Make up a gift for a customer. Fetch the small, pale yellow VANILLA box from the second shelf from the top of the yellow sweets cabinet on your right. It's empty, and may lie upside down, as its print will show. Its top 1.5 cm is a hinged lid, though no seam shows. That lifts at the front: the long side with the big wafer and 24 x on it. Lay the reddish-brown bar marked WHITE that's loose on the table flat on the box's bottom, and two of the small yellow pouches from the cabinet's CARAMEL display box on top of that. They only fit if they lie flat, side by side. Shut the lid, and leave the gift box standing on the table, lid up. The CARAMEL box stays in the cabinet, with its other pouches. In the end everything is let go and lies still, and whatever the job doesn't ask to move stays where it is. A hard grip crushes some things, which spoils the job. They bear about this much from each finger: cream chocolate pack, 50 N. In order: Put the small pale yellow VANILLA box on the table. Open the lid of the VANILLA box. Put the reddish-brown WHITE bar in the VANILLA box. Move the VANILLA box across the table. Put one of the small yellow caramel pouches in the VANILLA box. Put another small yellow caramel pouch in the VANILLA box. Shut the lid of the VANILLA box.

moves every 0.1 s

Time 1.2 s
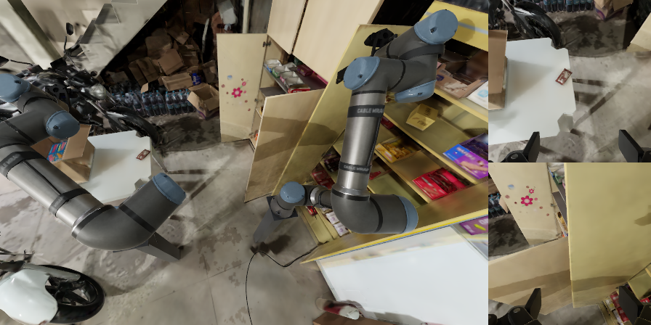C552 R618583429499576564600500501088 L341646398489588547597500523088

R502501498
hold
hold
R502500502501501500500
R508501508502503499500
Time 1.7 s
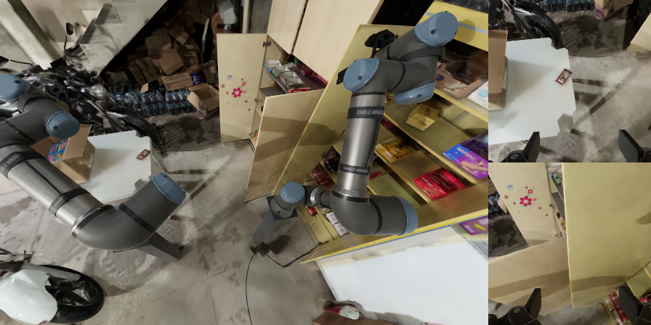C552 R618583429500576565600499501088 L341646398489588547597500523088

R519503516503507499500
R532504525505512497500
R547507533507518496500
R563510538509523495500
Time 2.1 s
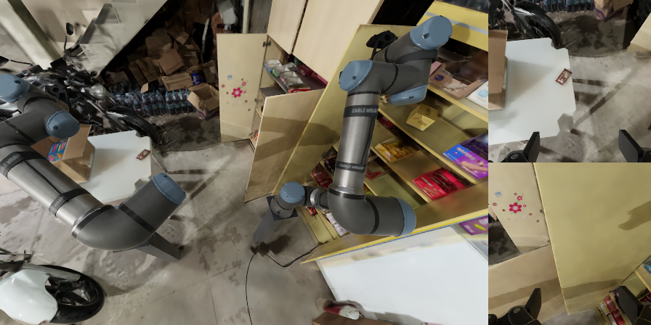C552 R625584434507573568600497492088 L341646398489588547597500523088

R578513539511527494500
R592516536513531493500
R605519530514534492500
R615522519515537491500
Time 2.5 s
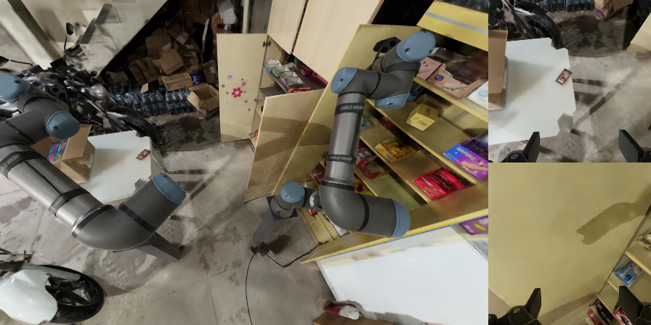C552 R646587443528565570594494468088 L341646398489588547597500523088

R622524506515539490500
R625527491516540490500
R624529475516540490500
R620531461515540490500
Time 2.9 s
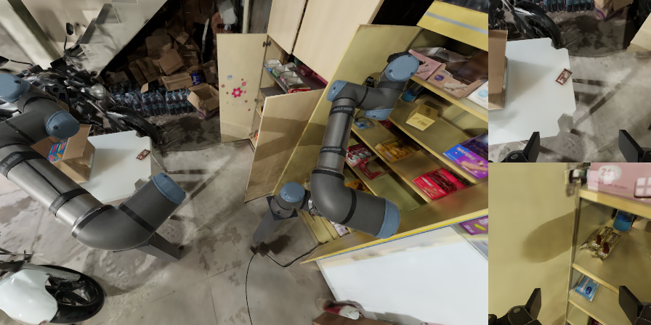C552 R675593442556553564578493438088 L341646398489588547597500523088

R612531448515539490500
R601531439514537490500
R589530433513534490500
R575528432511531491500
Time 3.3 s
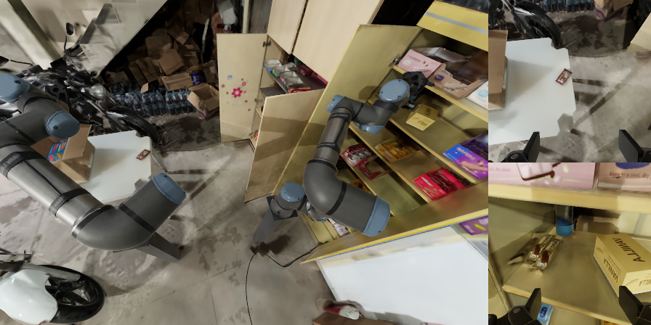C552 R701600429578540549555496416088 L341646398489588547597500523088

R561525436510526492500
R546520445508521494500
R532515459506515495500
R520510473503510497500
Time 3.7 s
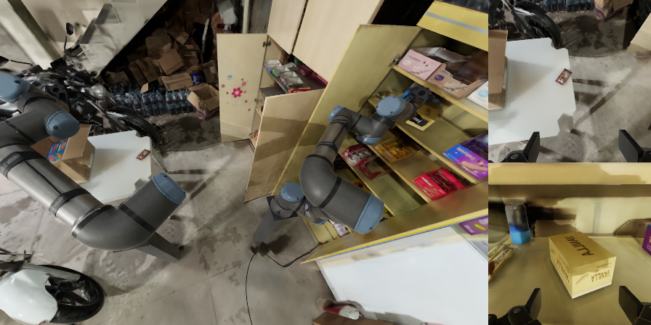C552 R713605415588532536538499407088 L341646398489588547597500523088

R511506485502506499500
R506504493501503500500
R503502497
R501501499
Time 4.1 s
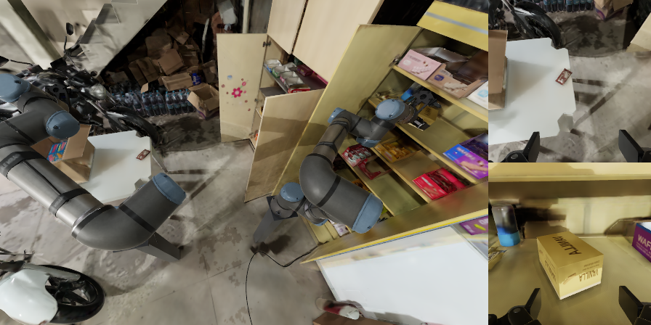C552 R715606412589531533534500406088 L341646398489588547597500523088

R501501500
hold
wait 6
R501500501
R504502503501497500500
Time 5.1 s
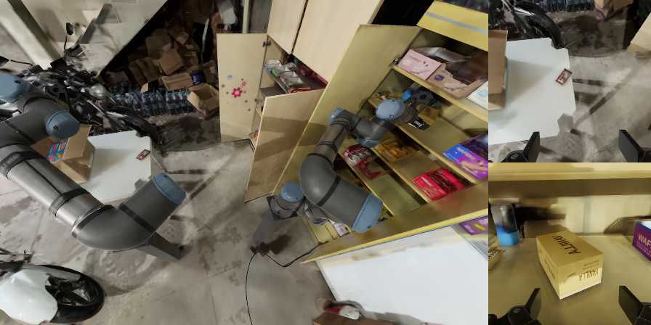C552 R715607412589531533534500406088 L341646398489588547597500523088

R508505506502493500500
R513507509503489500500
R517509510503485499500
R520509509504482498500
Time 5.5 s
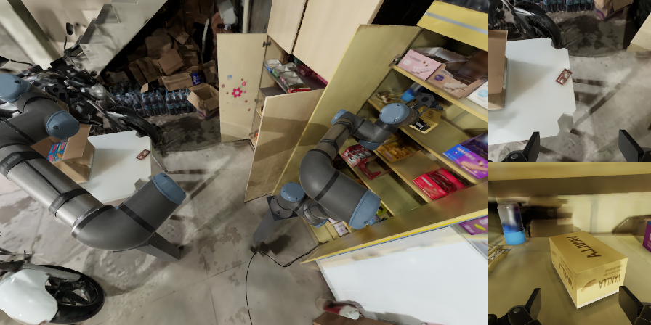C552 R718609414586531540542502409088 L341646398489588547597500523088

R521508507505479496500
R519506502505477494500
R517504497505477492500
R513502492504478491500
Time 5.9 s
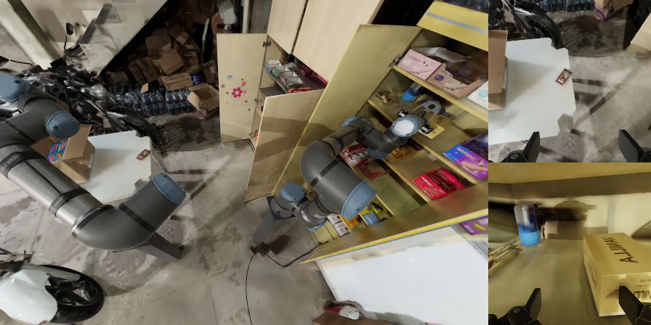C552 R723610416578526557558504418088 L341646398489588547597500523088

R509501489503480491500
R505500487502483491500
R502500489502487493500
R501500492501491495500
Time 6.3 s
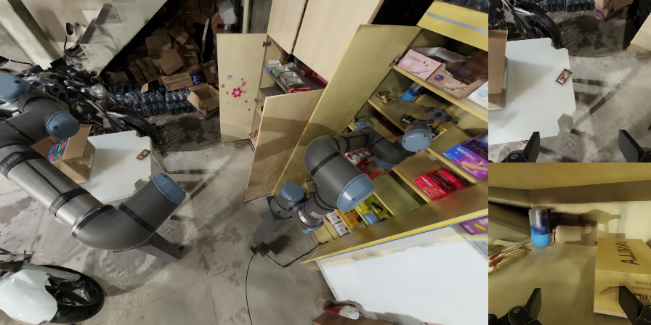C552 R724611413571519568569501428088 L341646398489588547597500523088

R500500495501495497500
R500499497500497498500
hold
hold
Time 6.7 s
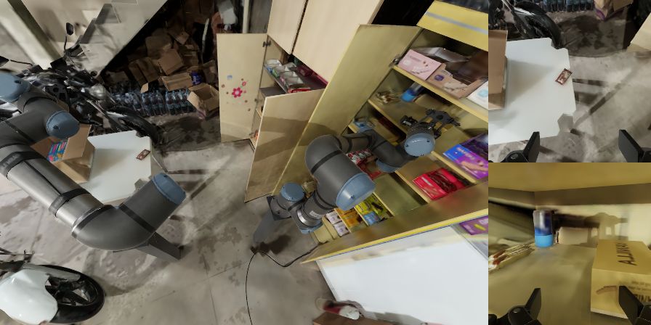C552 R724611412569518571572500430088 L341646398489588547597500523088

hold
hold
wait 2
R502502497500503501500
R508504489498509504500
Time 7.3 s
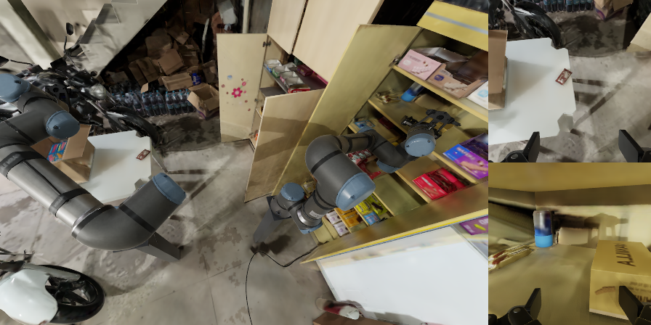C552 R725610412569518570571500430088 L341646398489588547597500523088

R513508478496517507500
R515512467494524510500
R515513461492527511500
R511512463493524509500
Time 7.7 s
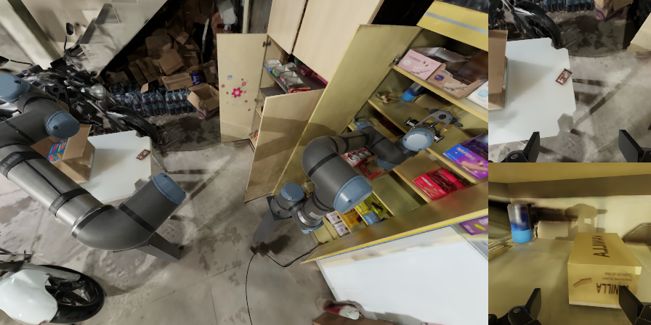C552 R728612405578525557559501419088 L341646398489588547597500523088

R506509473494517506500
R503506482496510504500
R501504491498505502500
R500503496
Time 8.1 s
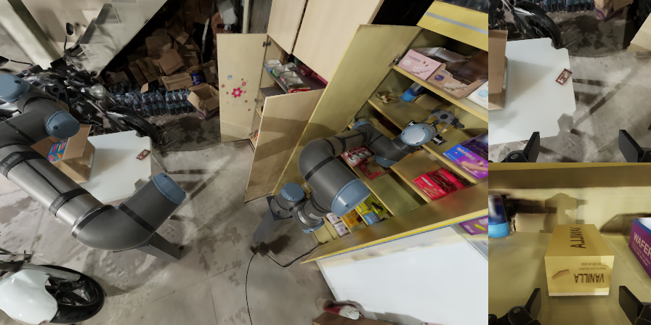C552 R730614400583530547549500413088 L341646398489588547597500523088

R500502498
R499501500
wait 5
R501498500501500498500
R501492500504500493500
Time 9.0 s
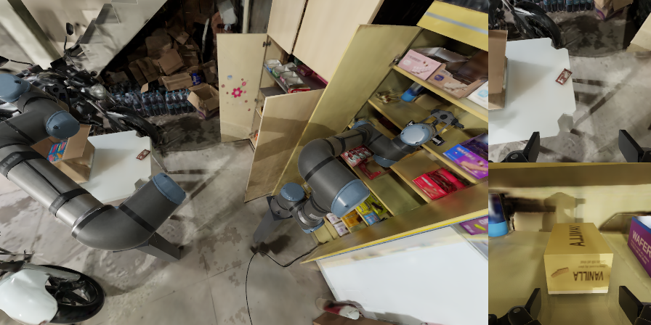C552 R729614399583530546549500413088 L341646398489588547597500523088

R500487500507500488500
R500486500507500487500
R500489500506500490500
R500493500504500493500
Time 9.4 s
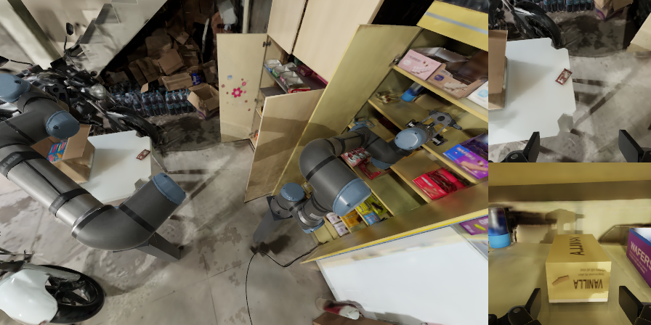C552 R729611400586520548549500413088 L341646398489588547597500523088

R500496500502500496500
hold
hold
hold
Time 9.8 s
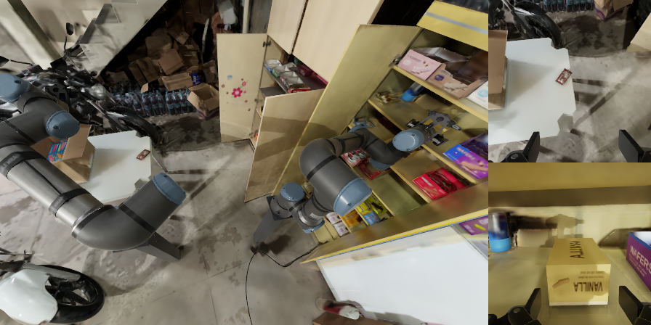C552 R729610400586517548549500413088 L341646398489588547597500523088

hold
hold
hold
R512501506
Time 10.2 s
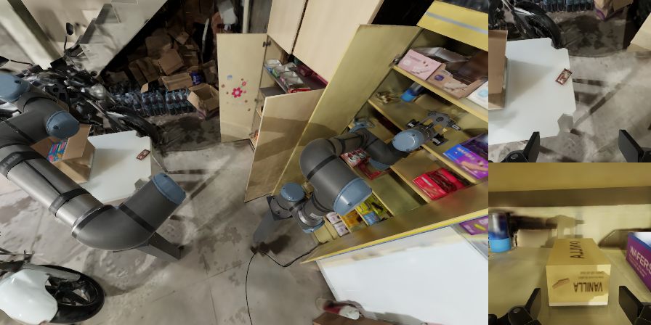C552 R729610400586517548549500413088 L341646398489588547597500523088

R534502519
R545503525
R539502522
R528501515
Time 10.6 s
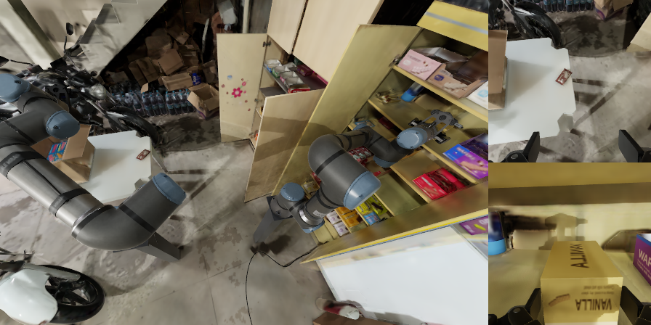C552 R738611404586518548549500413088 L341646398489588547597500523088

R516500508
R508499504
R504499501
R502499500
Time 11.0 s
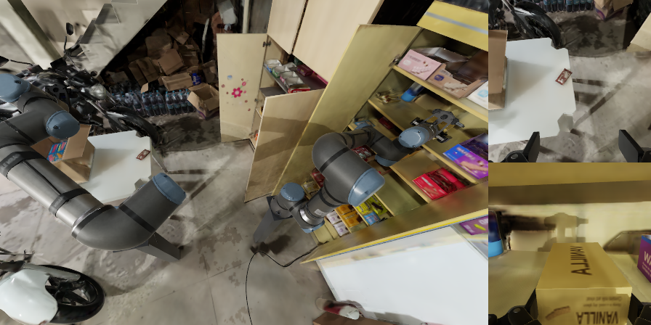C552 R740612406586517548549500413088 L341646398489588547597500523088

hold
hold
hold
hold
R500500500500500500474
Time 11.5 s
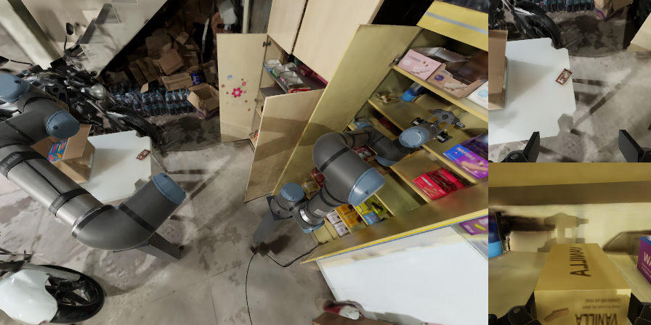C552 R741611406586517548549500413088 L341646398489588547597500523088

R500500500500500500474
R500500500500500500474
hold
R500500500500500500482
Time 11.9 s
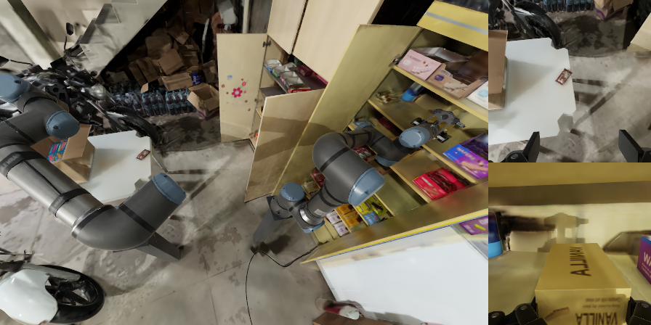C552 R741611406586517548549500413079 L341646398489588547597500523088

R500500500500500500482
R485491492500500500482
R457478477
R443473468
R449477472
R463485480
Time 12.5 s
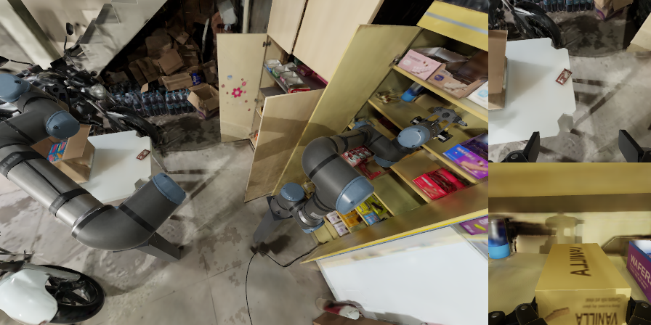C552 R730606400586517548549500413079 L341646398489588547597500523088

R479493489
R489497495
R495499498
R498500500
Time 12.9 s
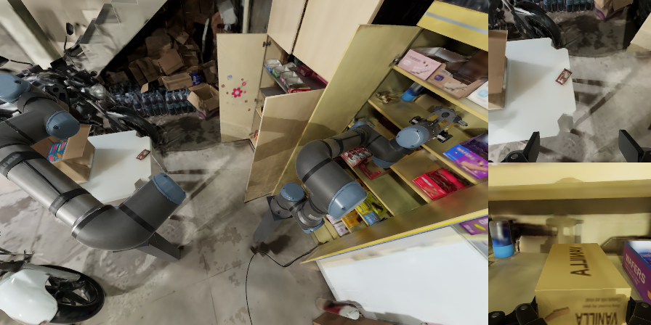C552 R726604398586517548549500413079 L341646398489588547597500523088

hold
R501501501
R502501501
R502501501
R502501501
hold
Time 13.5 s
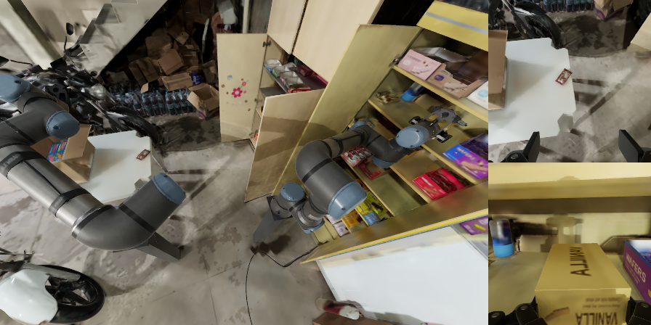C552 R726605398586518548549500413079 L341646398489588547597500523088

hold
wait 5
R498499501500500501490
R495497506502498503490
R489495514503496506490
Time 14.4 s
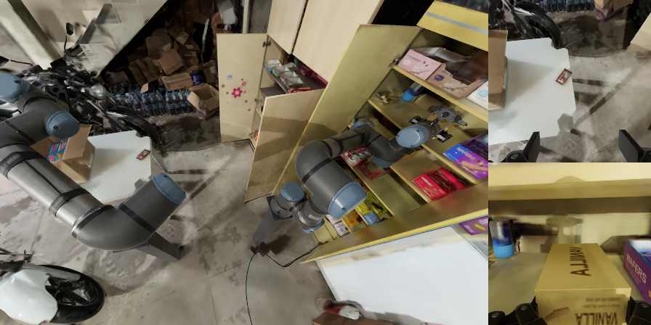C552 R726604398586518548549501413079 L341646398489588547597500523088

R482491523506493510490
R473487532508490514490
R463484540510487518490
R451480545512485522490
